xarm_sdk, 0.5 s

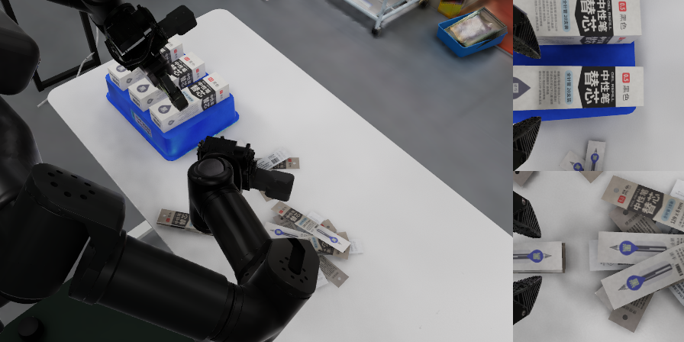R 350 -125 29, -1 1 -100, -84 -55 0, 46. L 450 170 123, 27 -3 -96, -10 -100 0, 69. Camera -43 -610 1064, 42 43 -80, 72 -69 1
right.set_servo_cartesian([350.2, -125.2, 28.6, -179.9, 0.7, -56.9])
right.set_gripper_position(417)
left.set_servo_cartesian([449.6, 169.6, 122.9, 180.0, -15.6, -5.5])
left.set_gripper_position(623)

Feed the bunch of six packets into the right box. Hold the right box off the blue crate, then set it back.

right.set_servo_cartesian([350.4, -127.2, 10.8, -179.9, 0.1, -56.4])
right.set_gripper_position(199)
left.set_servo_cartesian([447.5, 170.0, 95.9, 180.3, -15.0, -5.4])
left.set_gripper_position(429)
